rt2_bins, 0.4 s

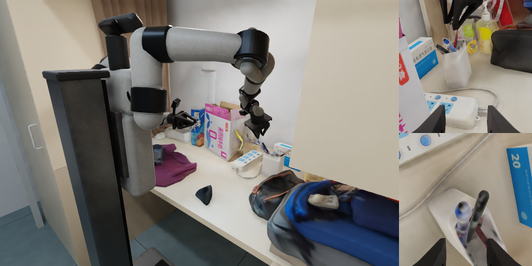R 487 -247 194, 45 3 -89, 82 -42 40, 25. L 369 51 222, 27 -96 -3, -95 -27 -14, 26. Camera -359 -616 526, 71 61 -34, 65 -76 0

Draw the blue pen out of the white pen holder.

0 139 131 107 127 129 128 184 128 128 128 128 128 128 178
